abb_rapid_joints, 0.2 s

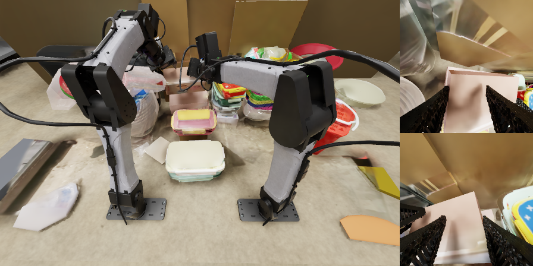R joints 29 107 92 -12 10 31, 508 18 249, 85 26 -46, 8 -92 -39, 66. L joints -6 121 132 -65 7 -30, 520 153 252, 56 -18 -81, 24 -90 36, 64. Camera -86 1 553, 62 1 -78, 1 -100 -1
T_ROB_R: MoveAbsJ [29.1,107.4,92.3,-12.1,10.4,31.0], vmax, fine, tool0;
T_ROB_R: g_MoveTo 66.2;
T_ROB_L: MoveAbsJ [-6.5,120.8,131.9,-65.2,6.6,-29.8], vmax, fine, tool0;
T_ROB_L: g_MoveTo 63.8;

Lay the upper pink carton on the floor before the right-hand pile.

T_ROB_R: MoveAbsJ [30.7,104.4,90.6,-4.5,9.3,29.0], vmax, fine, tool0;
T_ROB_R: g_MoveTo 66.1;
T_ROB_L: MoveAbsJ [-8.2,116.3,133.7,-62.8,8.8,-28.2], vmax, fine, tool0;
T_ROB_L: g_MoveTo 63.7;
